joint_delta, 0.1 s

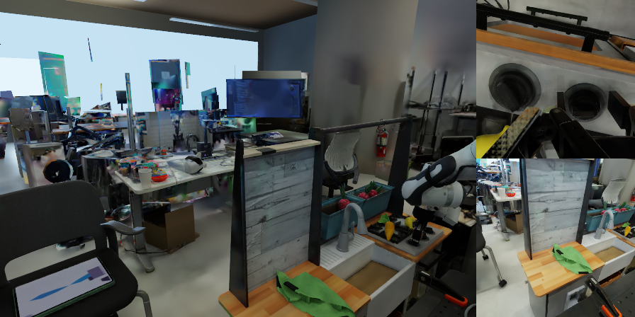R joints -48 81 4 -54 -4 143 -59, 541 -552 34, 9 -9 -99, -26 96 -11, 47. Camera 115 603 636, 81 -53 -25, -54 -84 0

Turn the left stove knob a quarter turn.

R508505500519496488496499
